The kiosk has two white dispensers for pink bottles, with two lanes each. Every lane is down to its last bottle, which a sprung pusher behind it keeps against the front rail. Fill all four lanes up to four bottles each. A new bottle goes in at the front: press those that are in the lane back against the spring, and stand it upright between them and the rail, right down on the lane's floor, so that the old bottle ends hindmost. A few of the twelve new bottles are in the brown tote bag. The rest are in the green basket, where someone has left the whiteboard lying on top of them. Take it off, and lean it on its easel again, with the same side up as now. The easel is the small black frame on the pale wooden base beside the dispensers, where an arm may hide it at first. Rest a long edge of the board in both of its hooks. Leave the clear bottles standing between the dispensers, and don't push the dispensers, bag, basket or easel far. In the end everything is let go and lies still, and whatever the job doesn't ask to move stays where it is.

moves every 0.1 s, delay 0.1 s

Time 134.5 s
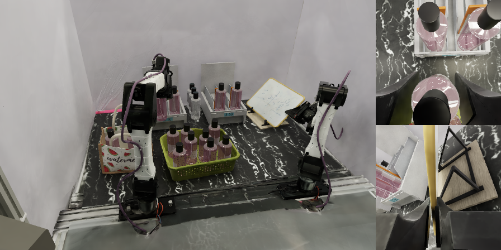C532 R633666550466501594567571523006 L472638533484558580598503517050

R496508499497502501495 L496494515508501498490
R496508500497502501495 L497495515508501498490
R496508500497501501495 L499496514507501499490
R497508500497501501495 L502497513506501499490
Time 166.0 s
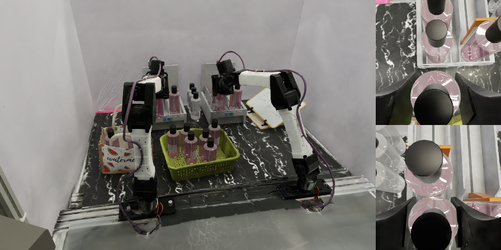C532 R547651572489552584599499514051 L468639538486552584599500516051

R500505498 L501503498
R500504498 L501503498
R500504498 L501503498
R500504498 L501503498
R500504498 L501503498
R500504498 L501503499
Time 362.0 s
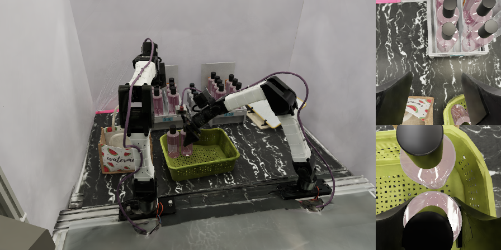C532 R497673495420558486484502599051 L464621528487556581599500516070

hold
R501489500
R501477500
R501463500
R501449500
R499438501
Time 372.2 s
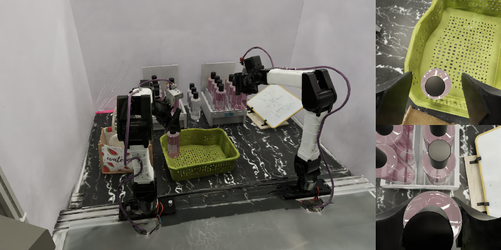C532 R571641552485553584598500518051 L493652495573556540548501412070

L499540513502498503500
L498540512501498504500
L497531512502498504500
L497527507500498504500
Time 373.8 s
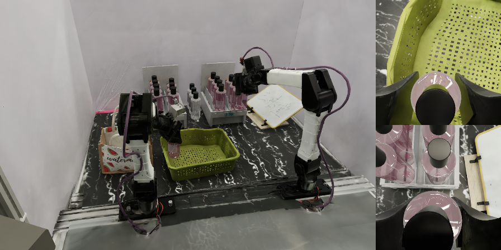C532 R571641552485553583598499518051 L495669495573557539548498412051

L496506501
L496506501
L496506501
L496495501
L496484501
L496469501
L497455501
L500441502
L503446503505502498490
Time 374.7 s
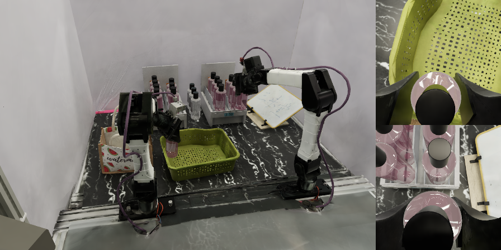C532 R571641552485553583598499518051 L493666495569562537550495414051

L506443501506501498490
L508441498506501498490
L509434499506501497490
L517429505508496496490
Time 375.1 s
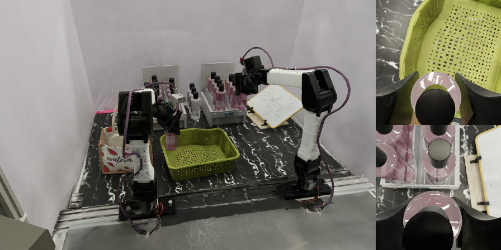C532 R571641552485553583598499518051 L493656496568563536551495414051

L524432507508492496490
L522446504507492496490
L522453513507486495490
L518457525509480495490
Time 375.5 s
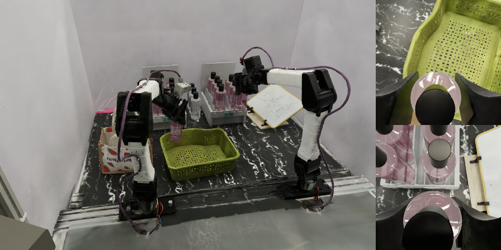C532 R571641552485553583598500518051 L499646497566564539555494416051

L511458539511475495490
L506457547514472495490
R500502504 L491459554515470495490
R500504508 L481462559515470496490
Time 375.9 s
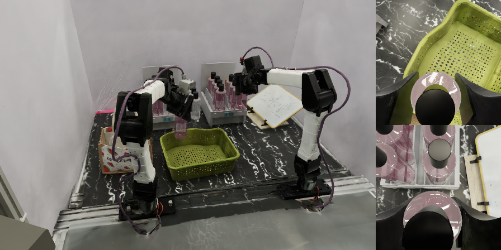C532 R571641552485553583598500518051 L502645503556565551571494430051

R499504508 L484463549514478496490
R499508515501501500490 L483461548515478496490
R499509521 L482459548515477496490
R499507525503502500490 L483457551516473497490
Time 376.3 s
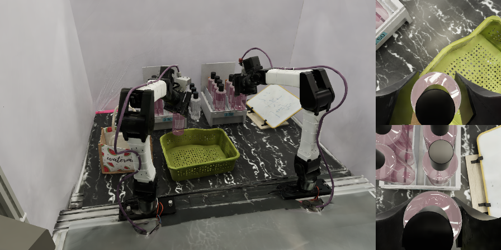C532 R570643554485554583598499518051 L498646513541566563585496448051

R499503527503502500490 L485457553517471497490
R499499525503502501490 L491457549517470497490
R499495525504501501490 L497455546517470497490
R499496528504502501490 L502453544518470497490
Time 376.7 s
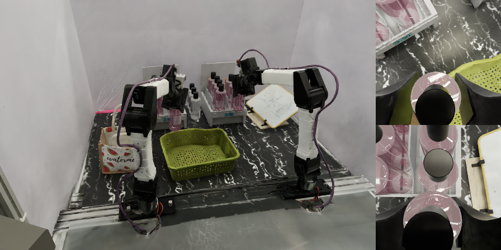C532 R569646559486556582598499517051 L493647523521566572596500472051

R500497532505502501490 L502452544518469497490
R500497534506502501490 L497454542518469498490
R500497534506503501490 L494456540518470498490
R501495531506503501490 L489462532517477497490
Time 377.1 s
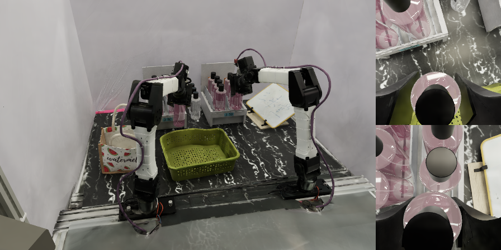C532 R567648564486557581598499518051 L496646532501564577600503496051

R502494529507503501490 L486466525515483497490
R504493525507503501490 L485467520515488497490
R505492523507503501490 L488466520515492497490
R505491522507503501490 L492465519515494497490
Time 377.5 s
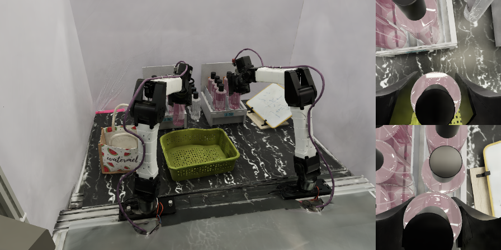C532 R566649568486558580598499518051 L494648536490562577599505509051

R505491521507503501490 L491468518514495497490
R505491521507503501490 L489471517513495497490
R505491521507503501490 L488473517512496497490
R505491520507503501490 L489475516512496497490
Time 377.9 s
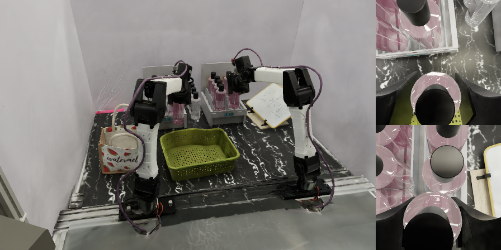C532 R565649570486558580598499518051 L493647537488561579599504511051

R506491518507503501490 L492475514511497497490
R506491517507503501490 L495475513511498497490
R506491517507503501490 L497473513511498498490
R507491517507503501490 L497472512511498497490
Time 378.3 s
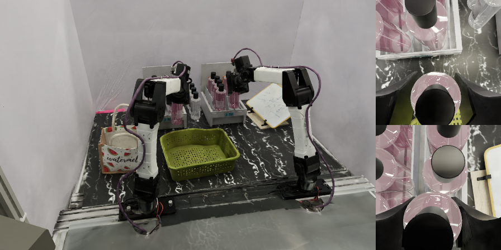C532 R565649571486558580598499518051 L491648538487560579599504513051

R506491516507503501490 L497472512511498497490
R506490514507502501490 L497472512511498497490
R505490512507502501490 L497473511511498498490
R504490510506502501490 L497475509509499498490
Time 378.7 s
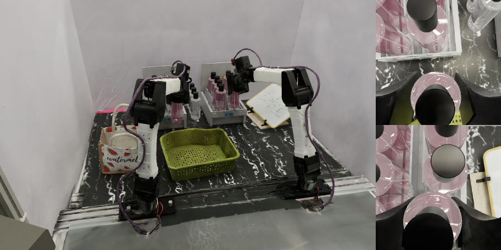C532 R565650572486557581598499517051 L491647539487559580599503513051

R504490509506502501490 L498479506507499499490
R504489509506502501490 L499482503505499499490
R504490509505502501490 L499484501504500499490
R504490508505502501490 L500485500503500499490
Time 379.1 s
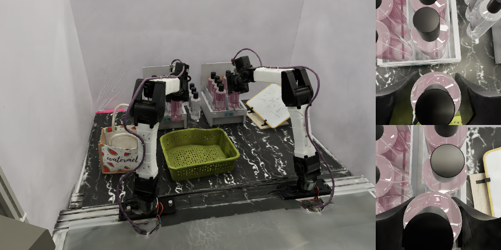C532 R565650573486557581598499518051 L490645541487555582599502514051

R504490507505502501490 L500486500503500499490
R504490507505502501490 L500489500
R504491506504502501490 L500494500
R503491505504502501490
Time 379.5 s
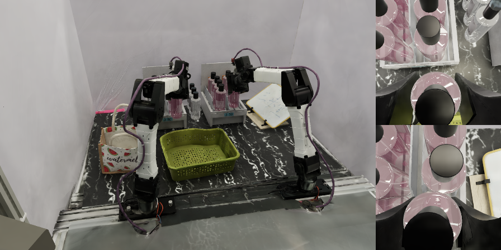C532 R566650573486556582598499517051 L490641541488553584599500514051

R503491505504502501490 L500503500
R503491505504502501490 L500504500
R503491505504502501490 L500504500
R503491505504502501490 L500504500
R503491505504502501490 L500504500
R503491505504502501490 L500504500
R503491505504502501490 L500504500
R503491505504502501490 L500504500
R503491505504502501490 L500504500
R503492505504502501490 L501504500
R503492504504502501490 L501503500
R504492504504502501490 L500503500
R505492503504502501490 L500503500
R505494502504502501490 L501503500
R505495501503502500490 L500503500
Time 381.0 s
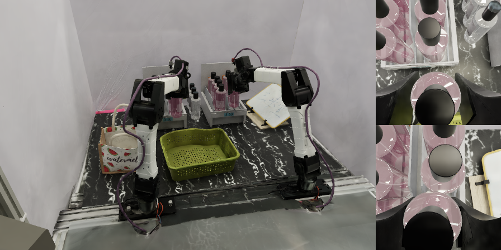C532 R566649574486555582599499517051 L490640541488552584599500514051

R505500500503502500490 L500503500
R504506499 L500503500
R504511499 L500503500
R504515497 L500503500
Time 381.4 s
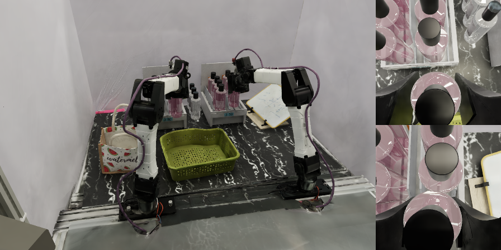C532 R566650575486553584599500516051 L490640541488552584599500514051

R503513495 L500503500
R502515493 L500503500
R502516492 L500503500
R501519491497500499490 L500503500
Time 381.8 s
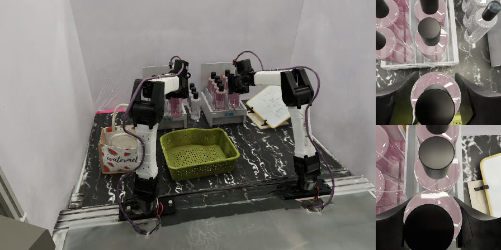C532 R567651576487550586599500515051 L490640541488552584599500514051

R501519487497499499490 L500502500
R500519484497499499490
R499516483496499499490
R497511481496498499490
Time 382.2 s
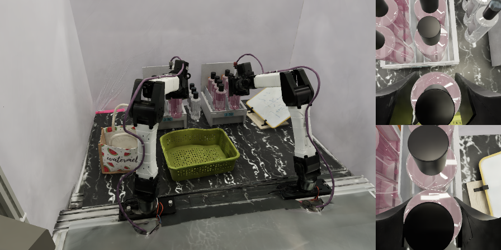C532 R568654577488548587599500514051 L490641541488553584599500514051

R498508478495497498490
R498508479495497498490
R497509479494497498490
R497509479494497497490
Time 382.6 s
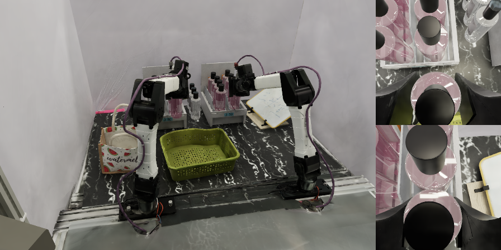C532 R568654577488546588599501514051 L490641541488553584599500514051

R497509479493497497490
R497509480493497497490
R497509480493497497490
R497509480493497497490
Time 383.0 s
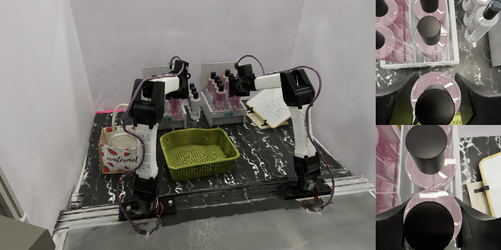C532 R568654576487546588599501514051 L490641541488553584599500514051

R497509482493498497490
R497510485493498497490
R497511489494498498490
R497511491495499498490
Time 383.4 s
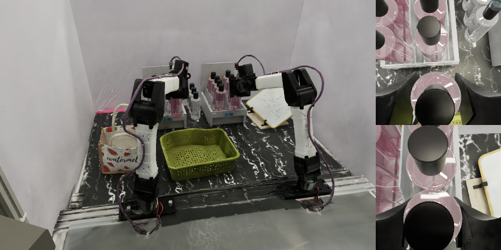C532 R569654574488547587599500514051 L490641541488553584599500514051

R498511493495499499490
R498510495496499499490
R500508497497499500490
R499506498
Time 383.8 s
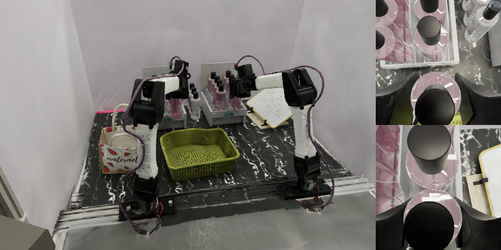C532 R569655572488549586599499514051 L490641541488553584599500514051

R499506498
R498506498
R498506498
R498506498
R498505498
R498505498
R498505498
R499505498
R499505498
R499505498
R499505498 L499500503501500500490
R500505499 L498499507502499501490
R500502499499500500520 L495498514503498501490
R500499499499500500520 L493496521504498501490
R499499499499500499519 L492496524505497501490
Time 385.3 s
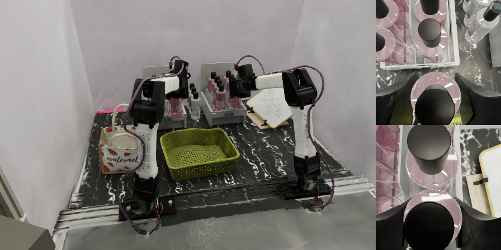C532 R568655572487550586599499515059 L490641543487553584599500515051

R500496501 L491495525505497501490
R500493503 L492495523505498501490
R500492505 L493495522504498502490
R501486496503501501500 L493496523504498502490
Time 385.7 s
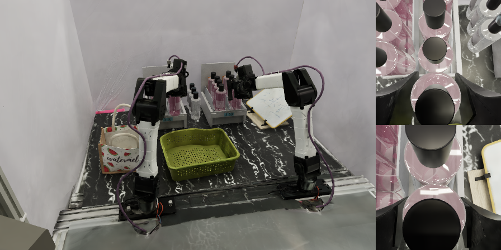C532 R569657571487553584599499516070 L488642548485552584598500518051

R502480487503501501500 L492496527505498501490
R505473475503501501500 L491496528506498501490
R505466467503501501500 L490495528506498501490
R503466466503501501500 L490494527507498501490
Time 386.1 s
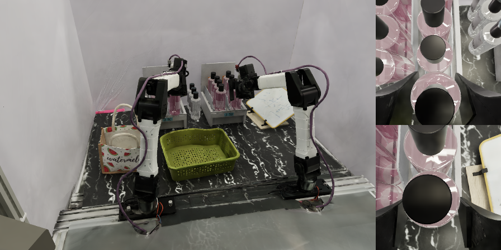C532 R570654566487553584599499516070 L487643552484554583598501519051

R507465469503502501500 L492493526507498501490
R513469472501503500500 L493493526507499501490
R518471474500503499500 L494492526507499501490
R520471478499503499500 L494492525507499501490
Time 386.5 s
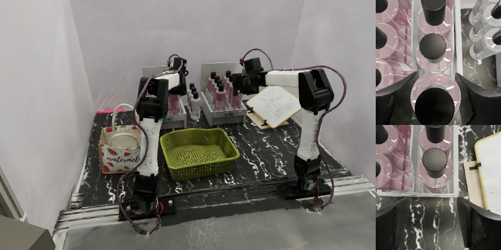C532 R572641556484550585598500518070 L487644556483555582598501520051

R521474483499503499500 L495491523508499501490
R520478488499503499500 L495491521508499501490
R517481493 L495491520507499501490
R513480496 L495490520507499501490
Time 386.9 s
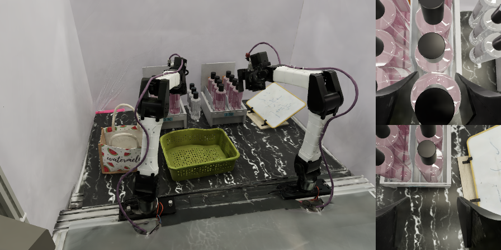C532 R577634549486551585599500517070 L487645559483555582598501520051

R509478498 L495490519508499501490
R506475500 L494490518508499501490
R505476501504501500500 L494490517508500501490
R505476502504500500500 L495490518508500501490
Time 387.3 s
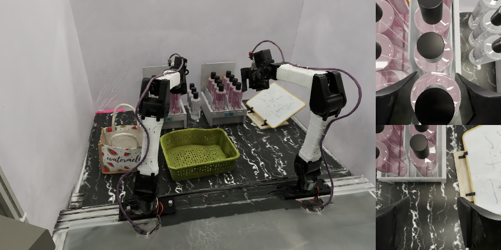C532 R579632547487553584599500516070 L487645560483555582598501520050

R505478502504500500500 L495490518508500501490
R506478503504501500500 L495490518508500501490
R505478503504501500500 L495490518508500501490
R503479504504501500500 L494490517508500501490
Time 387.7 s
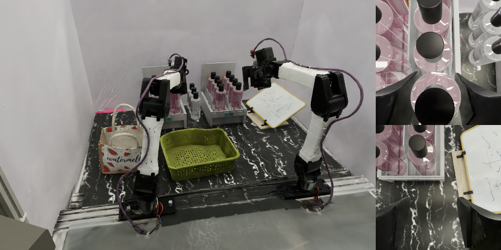C532 R581630545487553584599499516070 L487645561483555582598501520050

R503482505504500500500 L494490517508500501490
R502484506504500501500 L494489516508499501490
R502485506504500501500 L494489516508500501490
R501485506504501501500 L495489515508499500490
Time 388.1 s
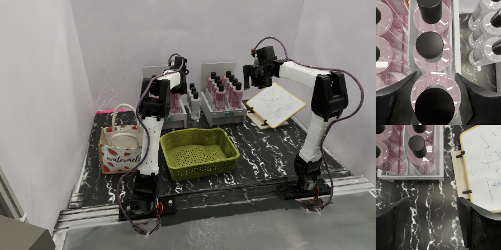C532 R581629545487554583599500516070 L487645561483555582598502520050

R500485506504501500500 L496489514508499500490
R500486506504501500500 L498488511507499500490
R501491505 L499488510507500499490
R502498503 L499488509506500499490
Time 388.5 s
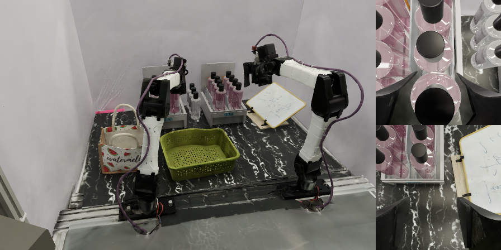C532 R581625546486551585599500516070 L486646563482554582598502520050

R502501502 L500487508506500499490
R502501502 L500488507506499499490
R501501502 L501488506506499499490
R500501502 L501488505505499499490
